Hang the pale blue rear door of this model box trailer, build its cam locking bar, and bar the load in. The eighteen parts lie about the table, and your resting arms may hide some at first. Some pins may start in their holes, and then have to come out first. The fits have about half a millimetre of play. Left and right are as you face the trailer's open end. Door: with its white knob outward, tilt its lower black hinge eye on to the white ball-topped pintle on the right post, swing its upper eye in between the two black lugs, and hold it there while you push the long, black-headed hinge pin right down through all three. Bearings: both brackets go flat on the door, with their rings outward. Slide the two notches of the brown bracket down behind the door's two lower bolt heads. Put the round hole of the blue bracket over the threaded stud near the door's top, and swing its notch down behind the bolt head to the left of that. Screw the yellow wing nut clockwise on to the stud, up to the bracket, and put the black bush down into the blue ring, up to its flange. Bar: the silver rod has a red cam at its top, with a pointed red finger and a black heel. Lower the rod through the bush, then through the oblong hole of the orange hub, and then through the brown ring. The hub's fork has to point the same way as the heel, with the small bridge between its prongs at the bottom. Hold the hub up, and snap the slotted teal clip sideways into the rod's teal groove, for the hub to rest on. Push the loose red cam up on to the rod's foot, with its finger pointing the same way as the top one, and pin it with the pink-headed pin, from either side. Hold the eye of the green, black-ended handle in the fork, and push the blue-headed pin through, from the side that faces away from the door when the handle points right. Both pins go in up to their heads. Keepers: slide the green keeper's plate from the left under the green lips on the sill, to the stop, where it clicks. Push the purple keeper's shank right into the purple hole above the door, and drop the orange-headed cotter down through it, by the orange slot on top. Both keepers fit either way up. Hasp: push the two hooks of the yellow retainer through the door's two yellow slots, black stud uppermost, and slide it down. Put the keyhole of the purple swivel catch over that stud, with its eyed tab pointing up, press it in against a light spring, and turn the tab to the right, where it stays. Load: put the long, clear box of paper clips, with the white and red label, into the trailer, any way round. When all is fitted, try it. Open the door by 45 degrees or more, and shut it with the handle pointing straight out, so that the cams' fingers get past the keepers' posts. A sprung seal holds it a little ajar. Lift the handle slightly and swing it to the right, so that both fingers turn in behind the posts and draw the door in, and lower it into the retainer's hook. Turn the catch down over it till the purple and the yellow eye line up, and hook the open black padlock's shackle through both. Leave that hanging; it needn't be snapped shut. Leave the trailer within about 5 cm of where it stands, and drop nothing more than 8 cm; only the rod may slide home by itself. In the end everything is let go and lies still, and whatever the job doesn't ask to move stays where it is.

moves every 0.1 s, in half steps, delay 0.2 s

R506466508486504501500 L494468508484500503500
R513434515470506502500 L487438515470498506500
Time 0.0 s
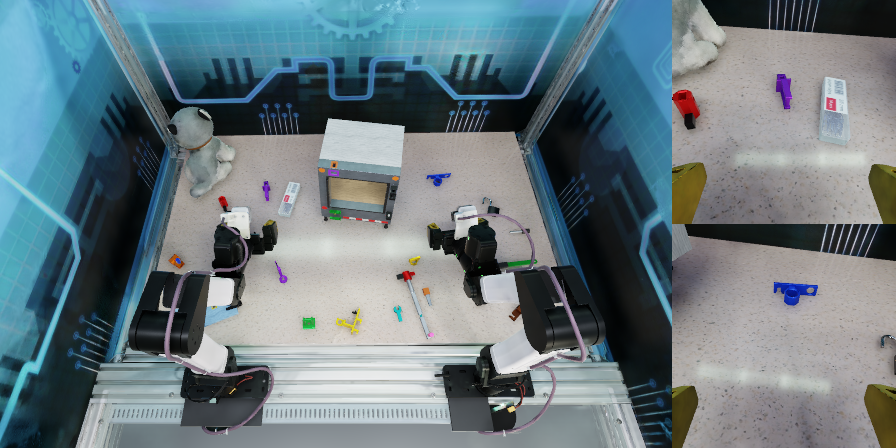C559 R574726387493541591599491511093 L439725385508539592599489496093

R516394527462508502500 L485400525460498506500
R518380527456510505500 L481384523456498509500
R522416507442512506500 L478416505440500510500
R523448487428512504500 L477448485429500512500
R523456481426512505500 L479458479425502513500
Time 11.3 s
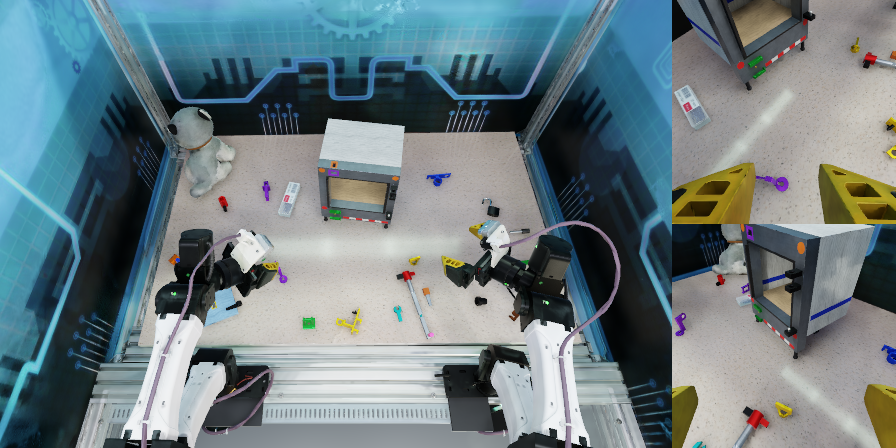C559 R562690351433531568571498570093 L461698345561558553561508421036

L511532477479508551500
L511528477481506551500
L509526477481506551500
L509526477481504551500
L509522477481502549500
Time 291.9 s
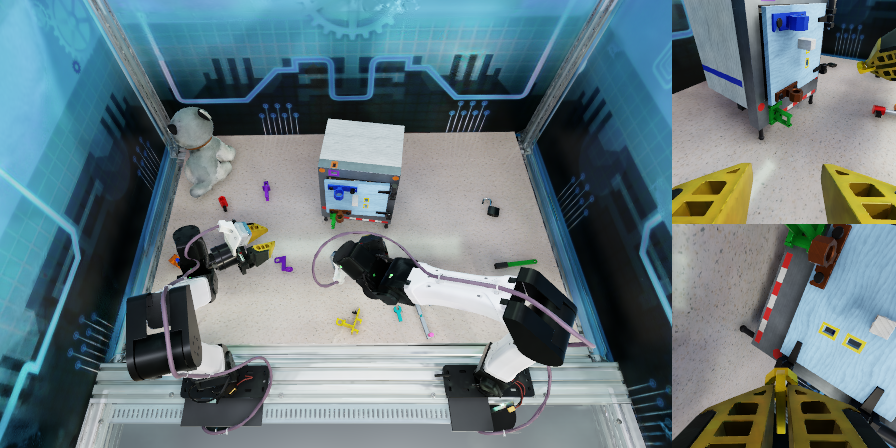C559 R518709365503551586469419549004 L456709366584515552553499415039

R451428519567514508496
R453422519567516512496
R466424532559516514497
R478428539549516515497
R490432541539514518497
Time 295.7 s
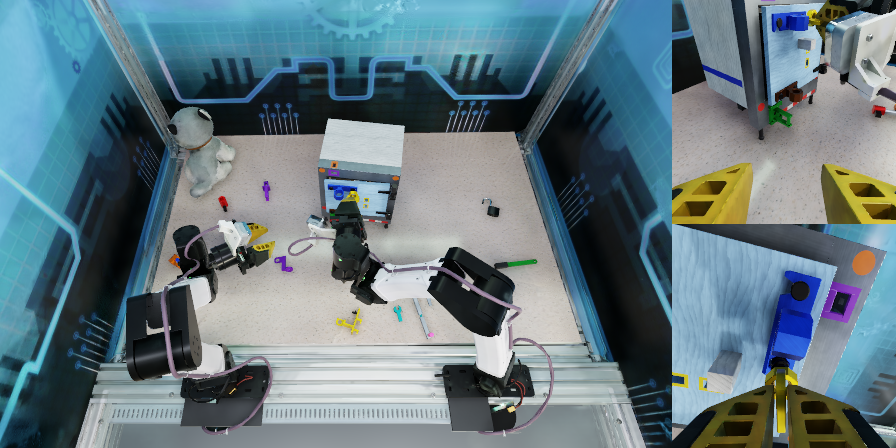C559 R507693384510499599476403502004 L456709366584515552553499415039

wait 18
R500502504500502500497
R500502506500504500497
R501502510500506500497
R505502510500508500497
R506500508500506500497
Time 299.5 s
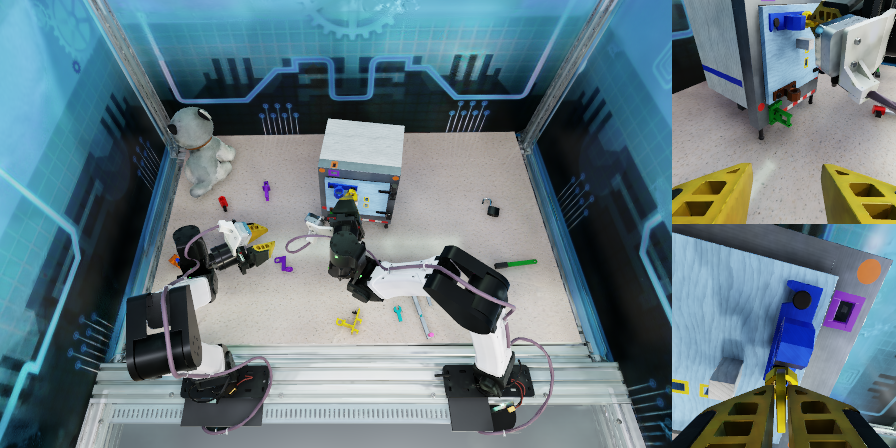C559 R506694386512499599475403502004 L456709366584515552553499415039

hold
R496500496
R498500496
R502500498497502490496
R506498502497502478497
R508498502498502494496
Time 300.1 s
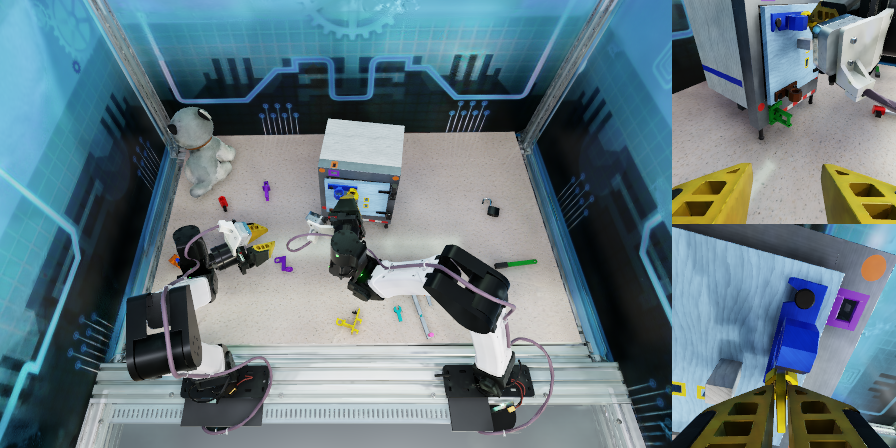C559 R506694386512499599475403502004 L456709366584515552553499415039

R508500502501502516496
R510498499500502504497
R510498499497502484497
R506498500494502466497
R502498498493502454497
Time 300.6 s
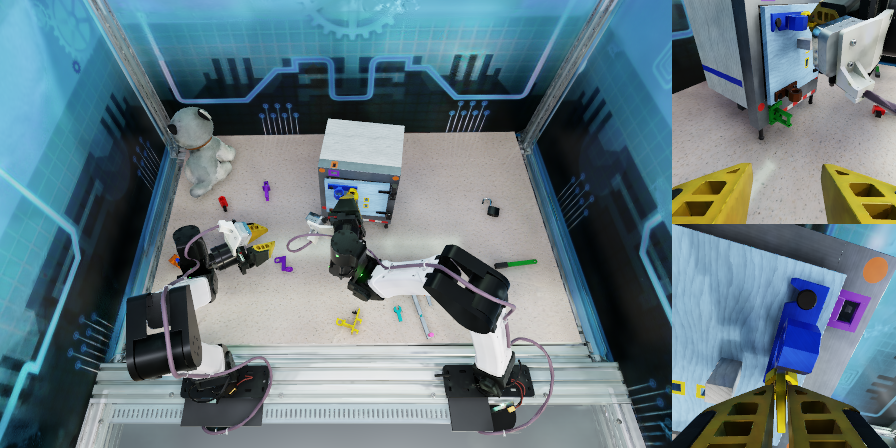C559 R506694386512499599472404503004 L456709366584515552553499415039

R502498498494502462497
R502498498496502474497
R502498498497500486497
R502498498500500492497
hold
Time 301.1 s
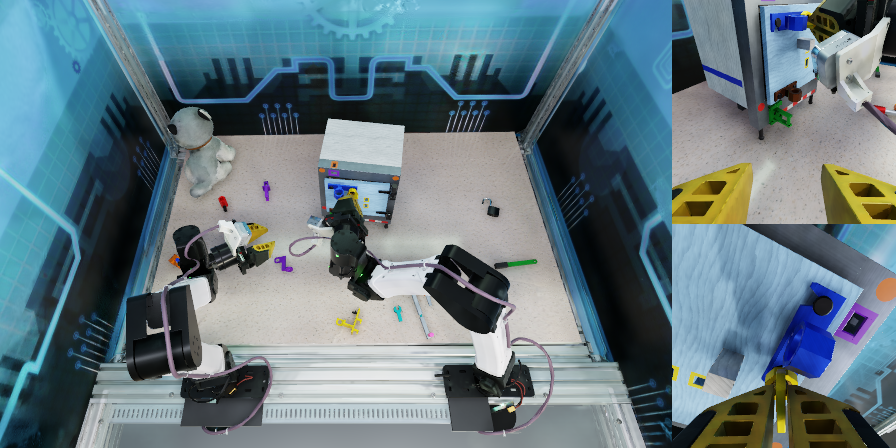C559 R506694386512499599456410505004 L456709366584515552553499415039

hold
hold
hold
hold
hold
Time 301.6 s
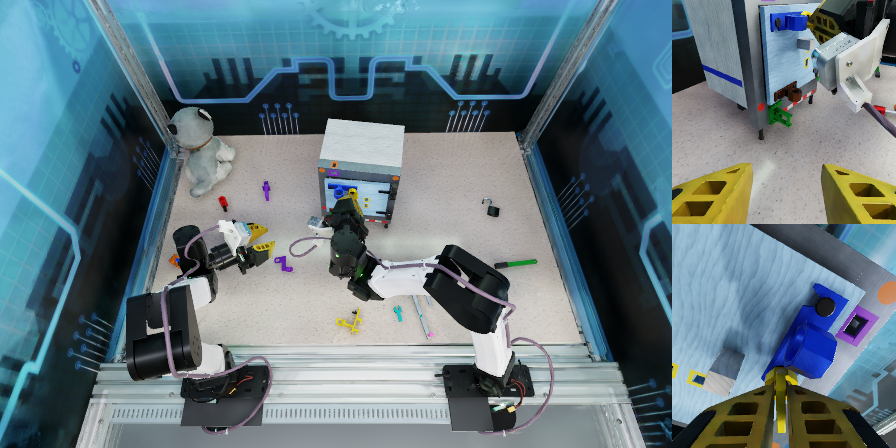C559 R506694386512499599454412505004 L456709366584515552553499415039

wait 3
R500498500
R496500502500500502497
R498500506500502502497
R502500508
R500500508507502548497
R500500508514502593497
R500500508518502633497
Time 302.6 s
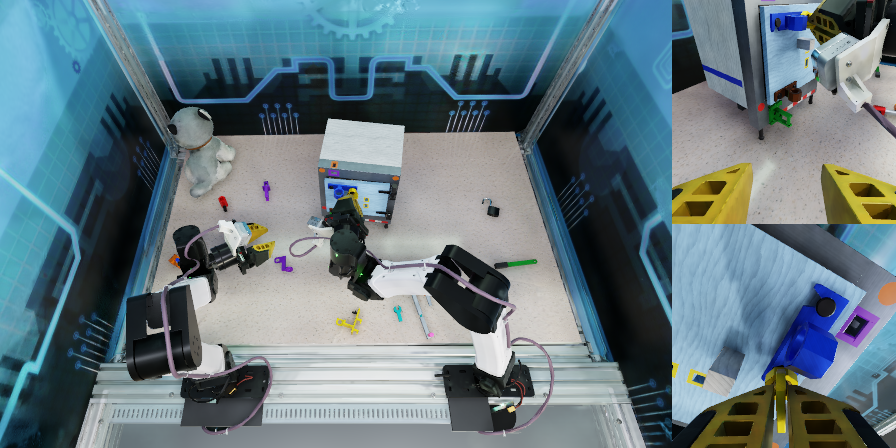C559 R506694386512500599456410505004 L456709366584515552553499415039

R502500508521502655497
R502500508524502665497
R502500506524502669497
R502500506524500671497
R502500506525500673497
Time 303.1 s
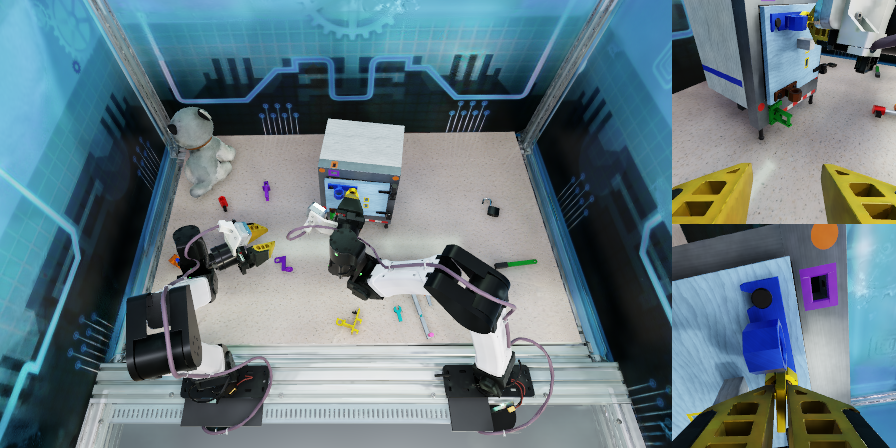C559 R506693387513500599527404496004 L456709366584515552553499415039

R502502506525500673497
R500502506525500673497
R500502504525500673497
R500502504525500673497
R500502504525500673497
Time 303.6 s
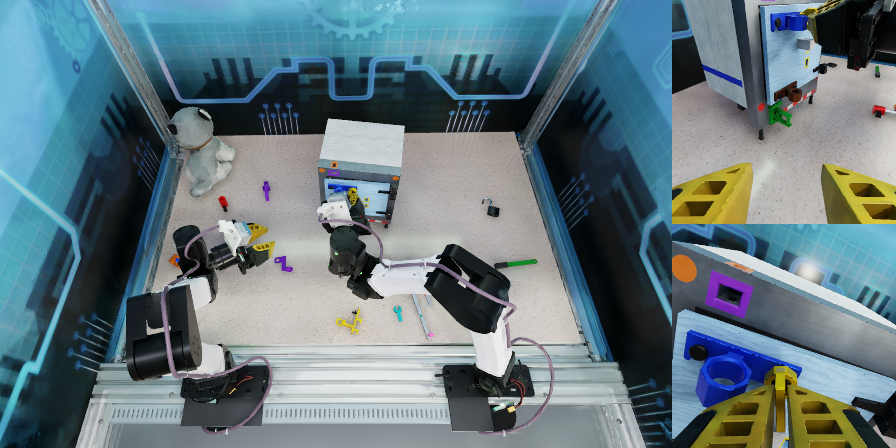C559 R507693387514500599597481487004 L456709366584515552553499415039

R500502504525500673497
R500502502525500673497
R498502502524498671497
R498502502524498671497
R498502502524498671497
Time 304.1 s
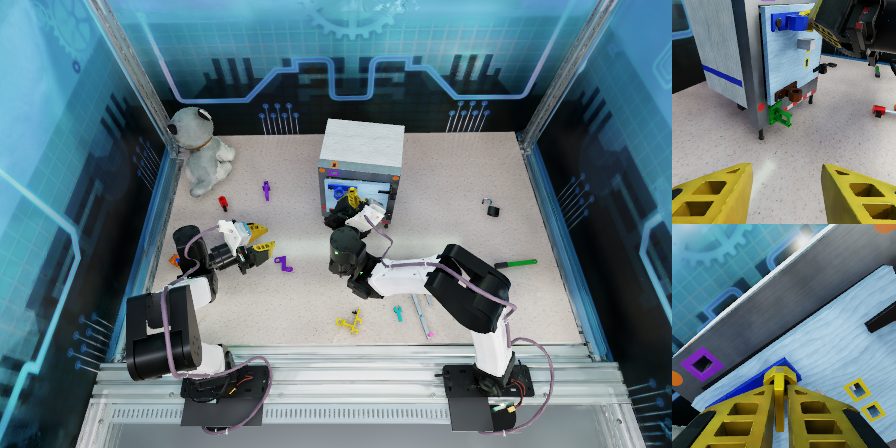C559 R507694387514501599573567489004 L456709366584515552553499415039

R498502502526498671497
R498500500526498671497
R498500500520498625496
R496502500513498579496
R498500500509500546496
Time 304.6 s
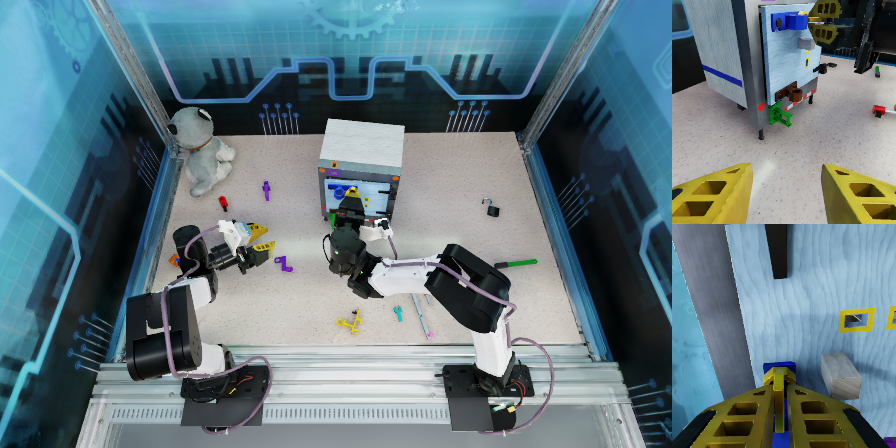C559 R507694387513501599478598502005 L456709366584515552553499415039

R498500500506500528496
R498500498503500520497
R498500498503500516497
R498500498503500512497
R498500498502500508497
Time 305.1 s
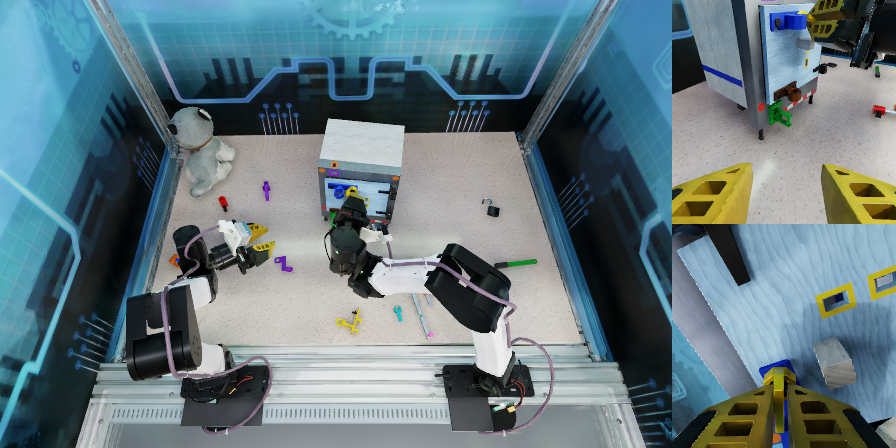C559 R507694388513501599463593504004 L456709366584515552553499415039

hold
hold
hold
R498500498503502512497
R500500498505502524497
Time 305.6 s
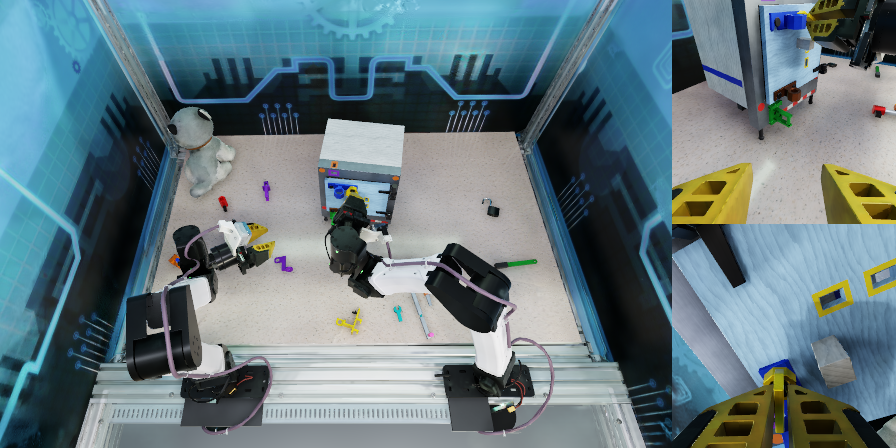C559 R507694388513501599460592504004 L456709366584515552553499415039

R500500500503502522497
R502502500503502516497
R500502500503502510497
R500502500502502508497
R500502500502502508497
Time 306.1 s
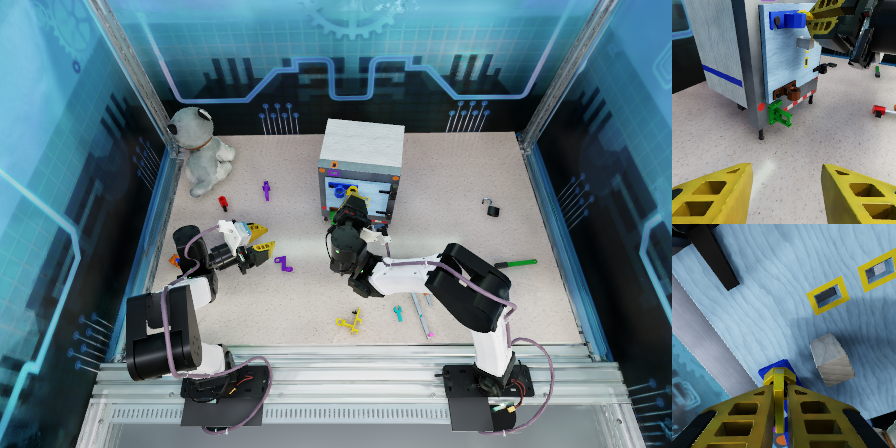C559 R507694388513501599455589505004 L456709366584515552553499415039

R502502500500498504497
R504502498500492500497
R504502498500492500497
R502502496500492498497
R500502496498492498530
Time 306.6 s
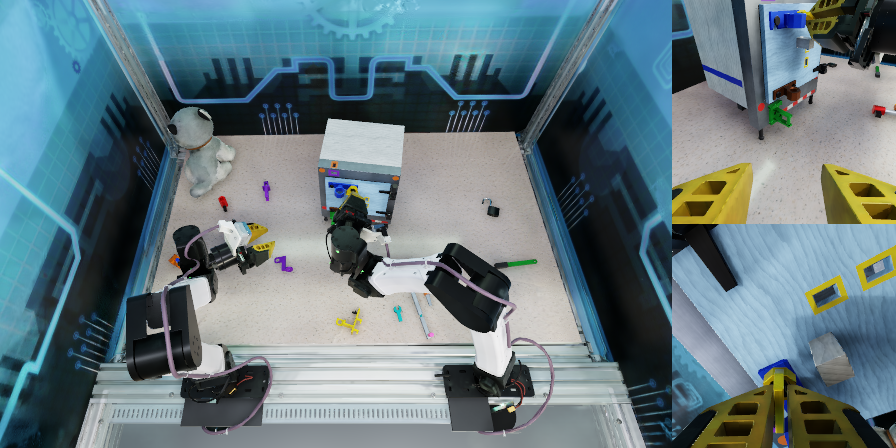C559 R507694388513500599453588506004 L456709366584515552553499415039

R498502496498494496530
R498502496498494494521
R498500496497494490500
R498500498497494488500
R500496498497494488500
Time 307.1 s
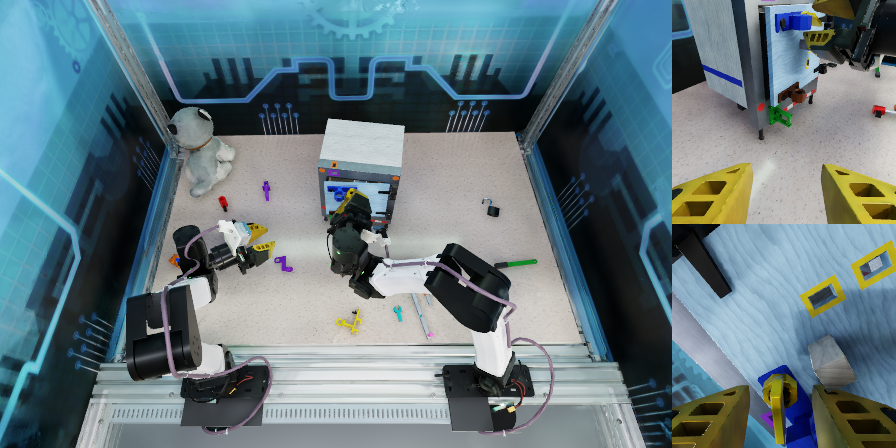C559 R507695388512500599449586506033 L456709366584515552553499415039

R500496498497496488500
R500496500497498490500
R500496500498500492500
hold
hold
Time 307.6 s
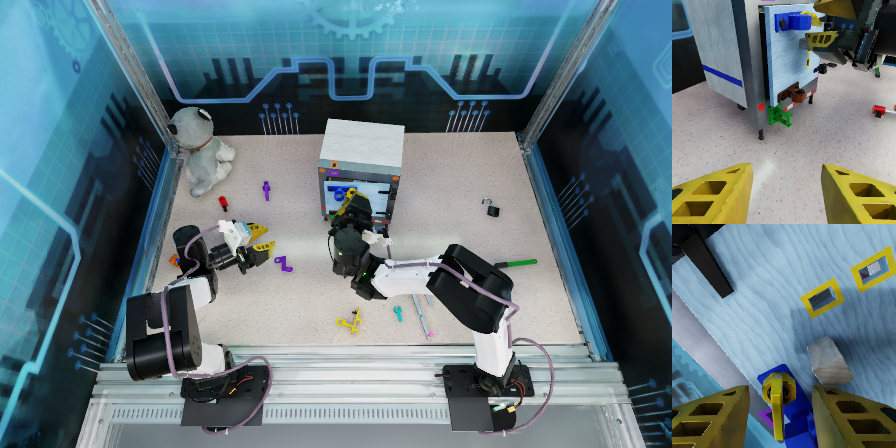C559 R507694387510501599452587504033 L456709366584515552553499415039

hold
hold
hold
R497498490 L519514479500514504500
R493498480500498500500 L535528458498528508500
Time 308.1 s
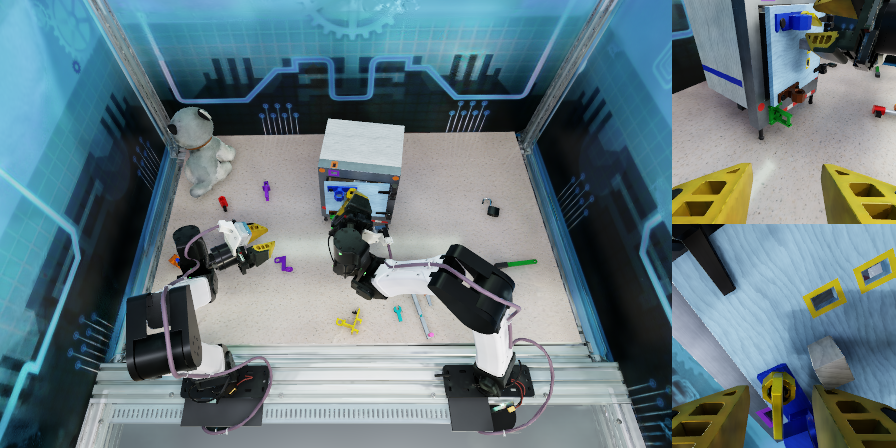C559 R507694387510501600454588503033 L456709366584515552553499415039

R493498480 L535528456498528508500
R496500472 L543530445501536510500
R496502466 L548528439503542510500
R500506470 L539518450502536508500
R506504460500502494500 L542524439500540508500
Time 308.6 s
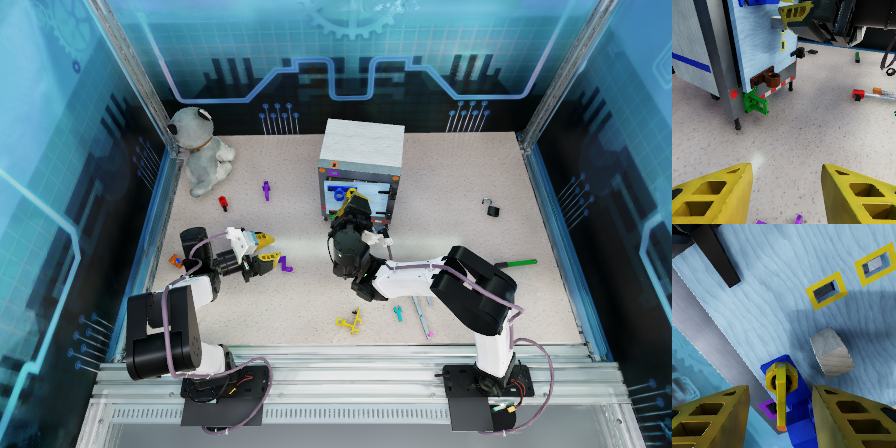C559 R506694385508501600454589502033 L461714360589520541542499409039

R513502449499500486500 L546534429496544508500
R513500455499500490500 L540530439494536504500
R520496471499498480500 L544532431494538504500
R531498486496498470500 L546534425494540504500
R527502490496498474500 L537524442494534502500
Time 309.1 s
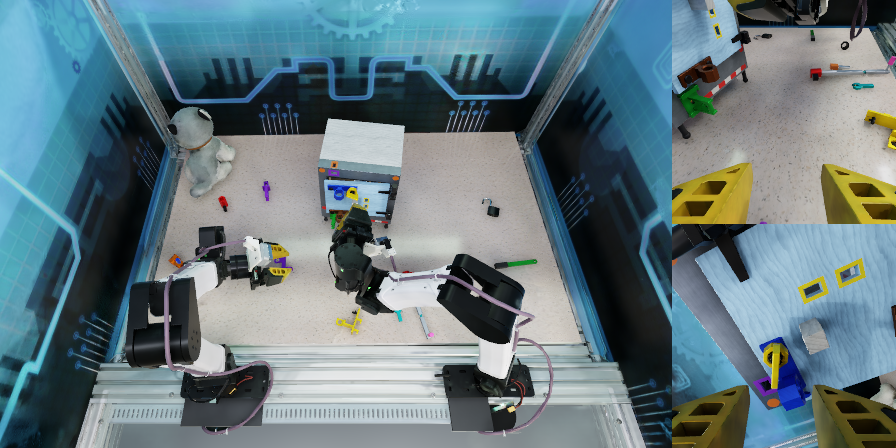C559 R506695378505503600461592500033 L468719352594527521521504402039

R523504489494492466500 L536526438494536504500
R523508491494490460500 L538530434494538508500
R520514495494490466500 L533524442494532506500
R518512495494488464500 L534528438493534508500
R518514493491484458500 L536532434493536510500
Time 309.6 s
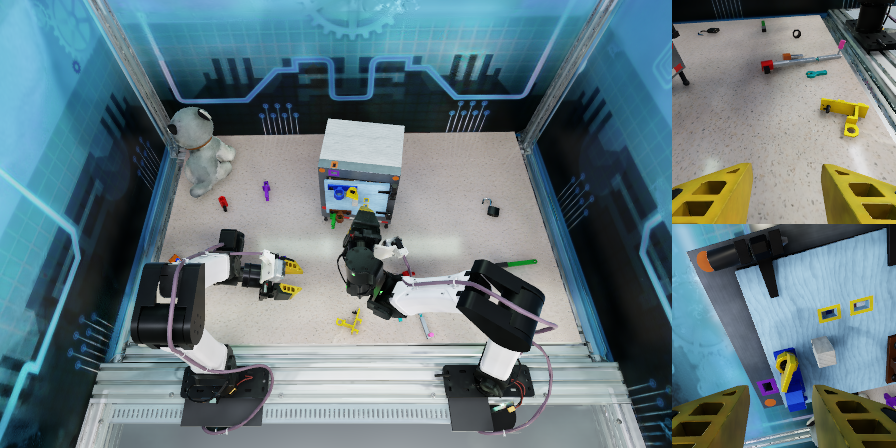C559 R513693374503504600481598496033 L477726341595532496495504400039

R514514493492486466500 L531524446493530508500
R518512493492486464500 L535530442491530511500
R517516491491484458500 L537534442491530511500
R516520493492486464500 L531528452491524509500
R518518493492484462500 L536530464494516504500
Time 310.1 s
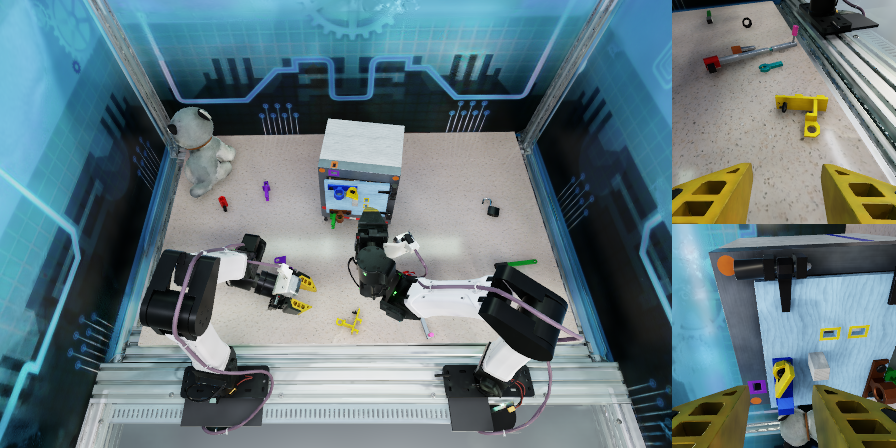C559 R517693373497509600502600492033 L484731331590537478475502403039

R517518491491482458500 L537532480496506502500
R525520486489478451500 L527528484494502502500
R527518486489476449500 L517520487490500503500
R527518486489474447500 L506510496492496502500
R527524484489472445500 L500508492490498503500
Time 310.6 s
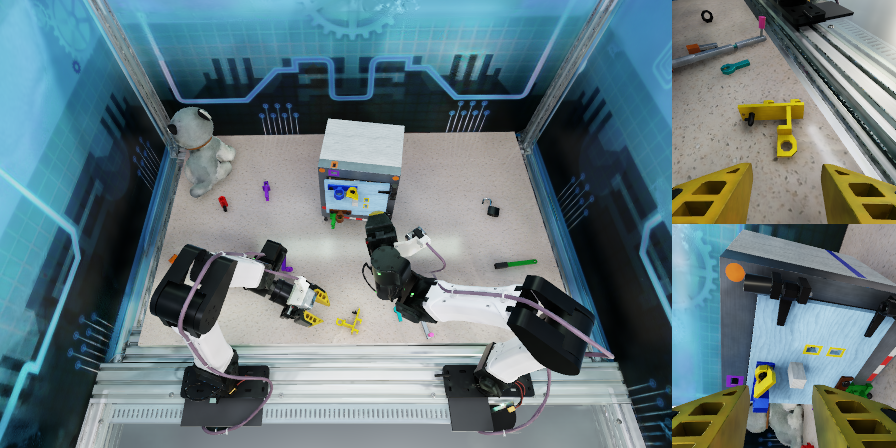C559 R522693371490515598527596489033 L491735327587539470466503406039

R527530482489470445500 L497508488490498503500
R527530482489468445500 L497506488490500503500
R527530482489466447500 L497508488490500503500
R525528480491464446500 L497506490492500500500
R525528478491462448500 L497502490494500500500
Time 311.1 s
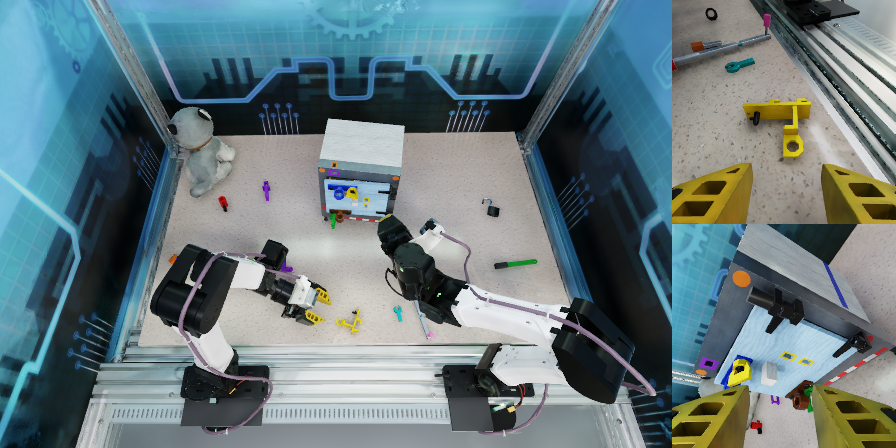C559 R530694368481524595556582491033 L491736327587539471468502405039

R525530478491460448500 L500500492
R527530478493458450500 L500498496
R527530476493456452500
R526530472495454454500
R524528472497452456500
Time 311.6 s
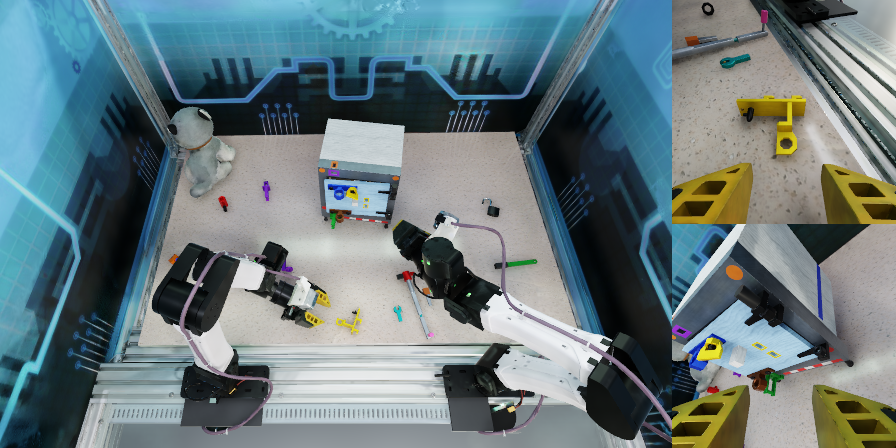C559 R539695365471534589578562502033 L490737326587539470468500405039

R524526470502448460500
R524526470504446462500
R522524469508442465500
R520520467512440469500
R518518465516438473500
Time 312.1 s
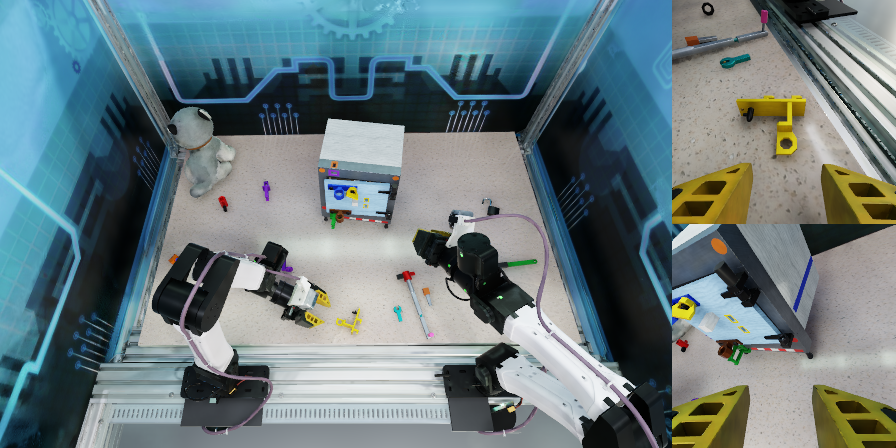C559 R550697362461542582589541521033 L490737326587539470468500405039

R516514463521436477500
R514510463527436482500
R514506461531436486500
R496502468526448492500
R492496468530452494500
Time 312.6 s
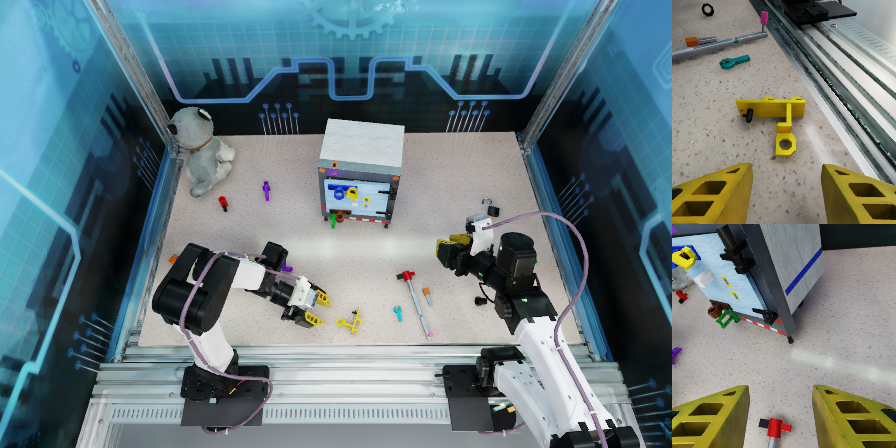C559 R561700358447541574585524547033 L491737326587539470468499405039

R490496473530456498500
R505498476530462498500
R501496482524470501500
R495494484522472501500
R495498484518474503500
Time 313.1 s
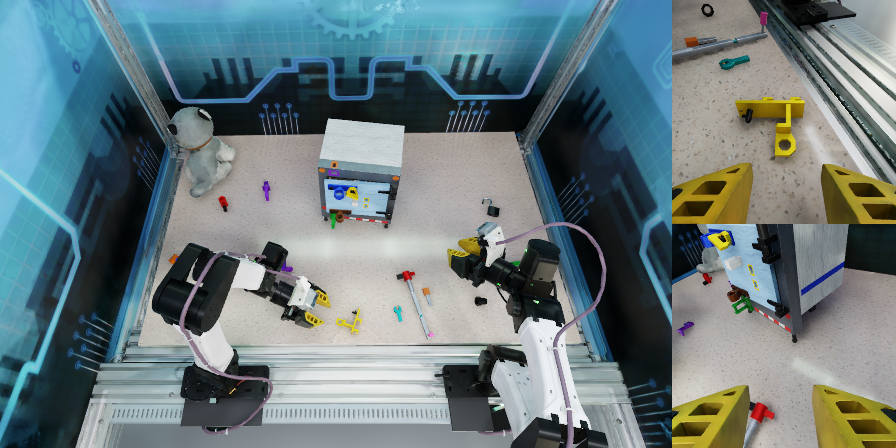C559 R564699354436532570576511565033 L491737326587539470468499405039

R501502488518478505500
R503506488516480505500
R503504488516480505500
R501498490518482503500
R498498492514484505500
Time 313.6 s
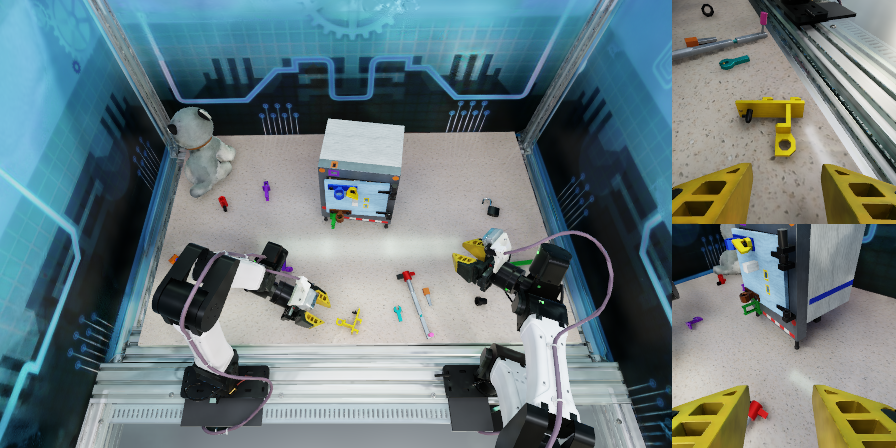C559 R566699352431527567570504571033 L491737326587539470468499405039

R494498492508486506500
R492500496504490506500
R494500498502492506500
R494500498500494506500
R494500498500494506500
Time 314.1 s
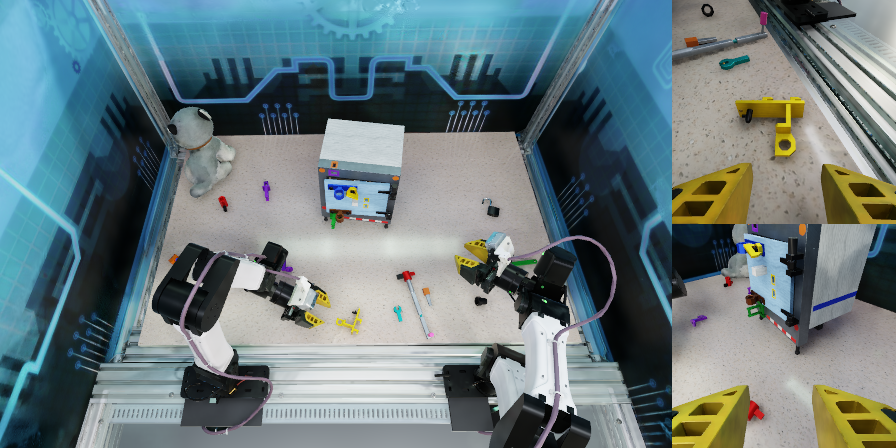C559 R567699351428523565567499574033 L491737326587539470468499405039

R496502500500494504500
hold
hold
hold
hold
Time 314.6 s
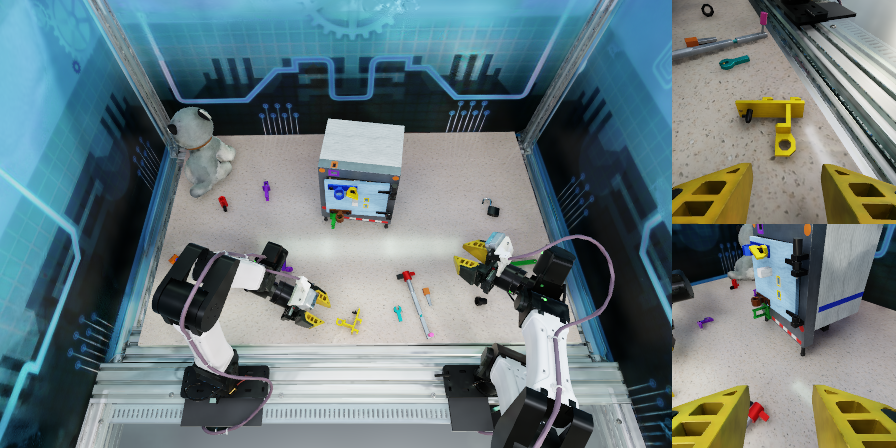C559 R566699351425522563565501576033 L491737326587539470468499405039

hold
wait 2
L516512497
L528522492
L532528492
L530528502
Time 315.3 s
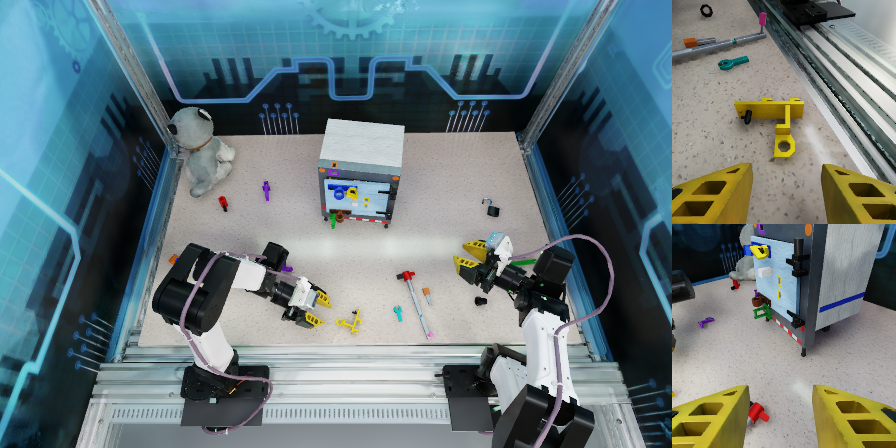C559 R566699351425521563564501576033 L492737324587539468466499406039

L529526512502494500500
L527522514504494500500
L523520513504494502500
L515516513504494502500
L513518513504494504500
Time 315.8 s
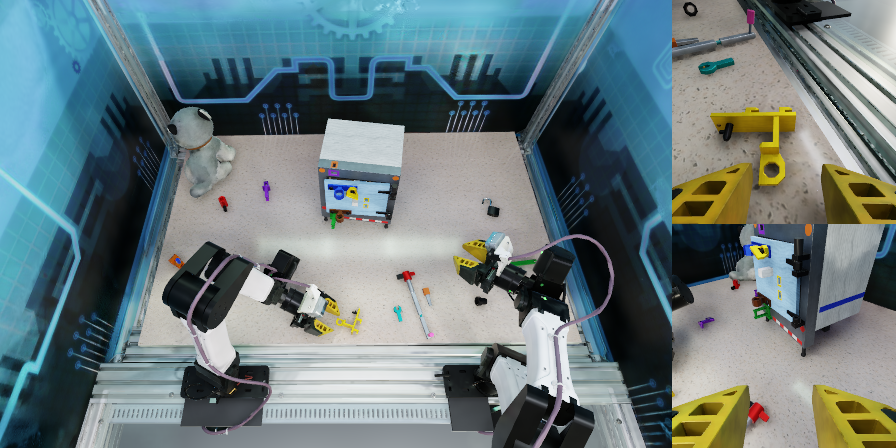C559 R566699351425521563564501576033 L497740322587537466465498406039

L515520511502494504500
L516522507502494504500
L514520507502494504500
L511516511504492504500
L507514516504492504500
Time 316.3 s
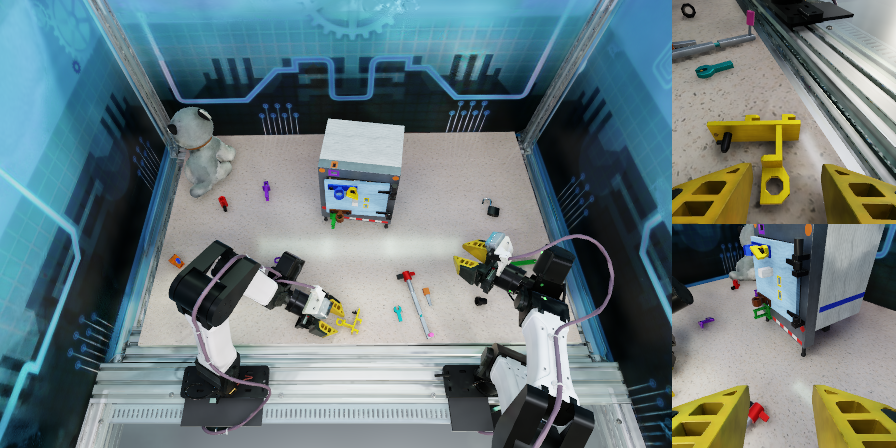C559 R566699351425521563564501576033 L499742321587537466464498407039

L503514514504492504500
L503514512504494504500
L501514512504494504500
L501514512502494506500
L501512510502496504500
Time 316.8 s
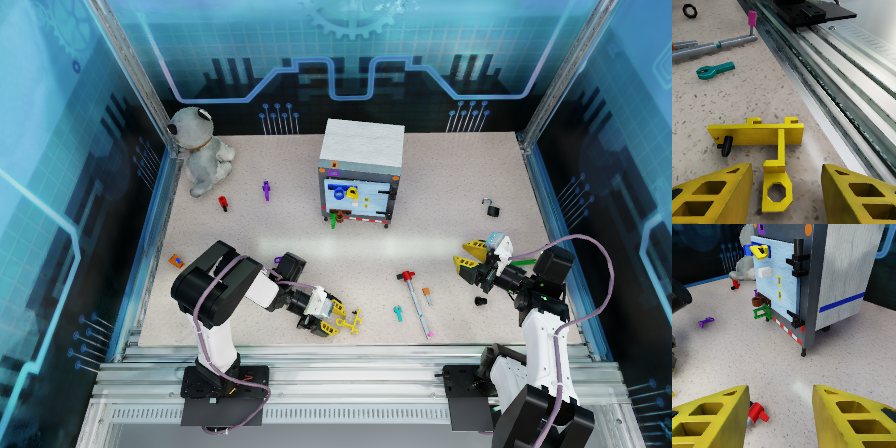C559 R566699351425521563564501576033 L500742322587536467465499406039

L500508506
L500504504
hold
hold
hold
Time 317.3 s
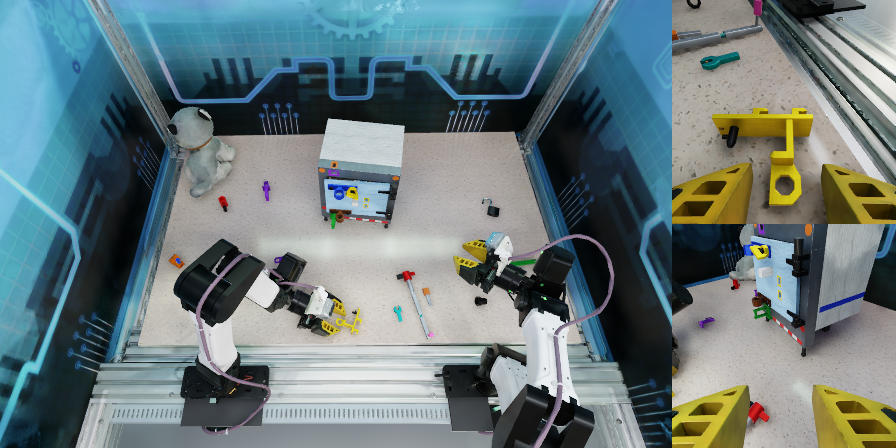C559 R566699351425521563564501576033 L500743323587539469467499406039

hold
L500498500500500500462
L500498500500500500462
L500498500500500500484
L500498500500500500484
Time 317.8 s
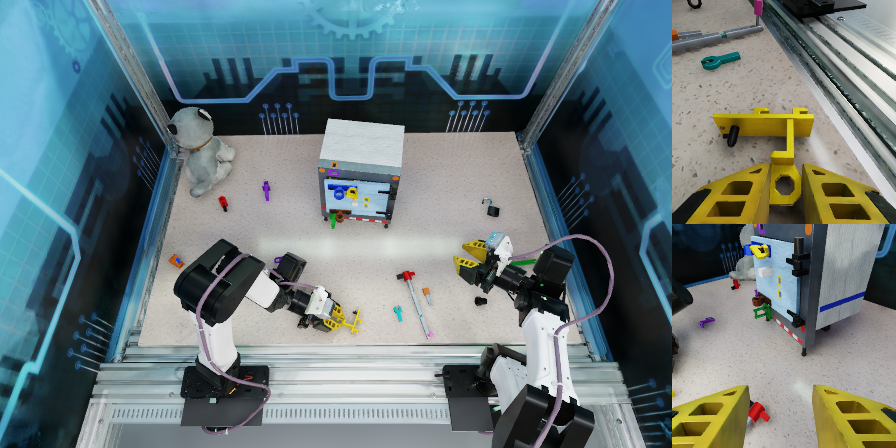C559 R566699351425522563564501576033 L500743323587539469467499406017

L500498500500500500484
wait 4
L500470502502498502490
L502442504504496504490
L505434516517486509490
L509444523523476515490
L510470527525468520490
L506488532526464524490
